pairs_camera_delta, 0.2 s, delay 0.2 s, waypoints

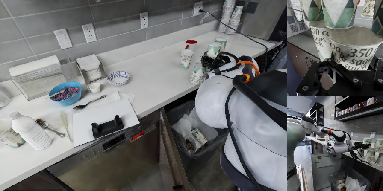R 391 -242 794, 4 -80 60, -100 0 7, 74. Camera 538, -6 -75 -66

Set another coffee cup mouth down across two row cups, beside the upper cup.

position x=-14 y=-7 z=+9 rotation rx=+1.2 ry=-1.5 rz=-2.2 grip=+1
